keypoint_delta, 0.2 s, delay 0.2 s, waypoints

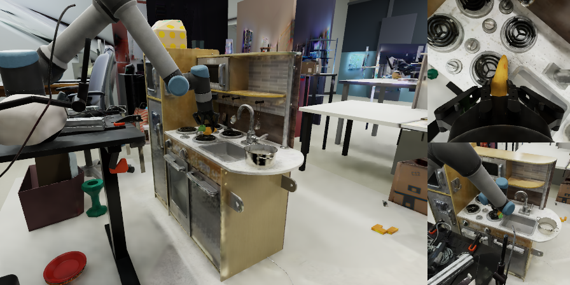R -27 298 1189, 11 96 25, 95 -3 -31, 33. Camera 437, 0 30 95, 100 0 0

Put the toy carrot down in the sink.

R539517475503496498442500527
